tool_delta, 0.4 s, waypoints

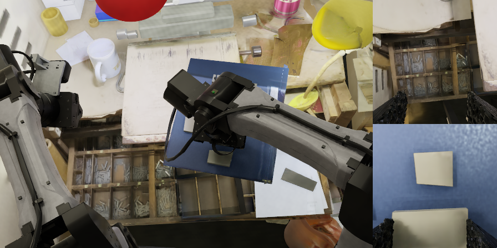R 26 666 372, 10 93 36, 97 -1 -24, 60. L -300 584 391, 5 88 48, 100 -1 -7, 50. Camera 816, -7 86 51, 100 8 0

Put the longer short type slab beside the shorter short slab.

R501502502498504503459 L500500500500500500501
